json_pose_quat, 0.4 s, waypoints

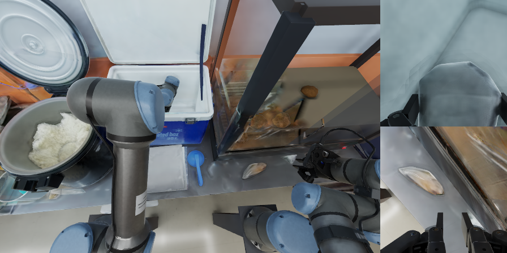R 222 -473 296, 36 5 -93, 78 -57 27, 24. L 544 155 65, -41 37 -83, 83 54 -17, 87. Camera 71 -1 942, 47 -5 -88, -5 -100 3
{"right": {"position": [0.222, -0.473, 0.296], "rotation": [0.063, 0.868, 0.462, 0.171], "gripper": 0.024}, "left": {"position": [0.544, 0.155, 0.065], "rotation": [0.283, -0.477, -0.830, -0.062], "gripper": 0.087}}

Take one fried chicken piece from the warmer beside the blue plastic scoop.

{"right": {"position": [0.287, -0.476, 0.334], "rotation": [0.043, 0.774, 0.622, 0.109]}}
